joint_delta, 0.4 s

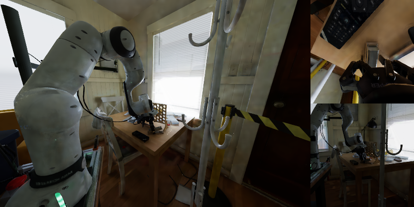R joints 32 30 -2 -128 -43 164 90, 486 295 18, 26 -7 -96, 30 95 1, 63. Camera 176 -372 439, 42 88 -22, 90 -43 2

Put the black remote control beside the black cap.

R498495503498504493497499
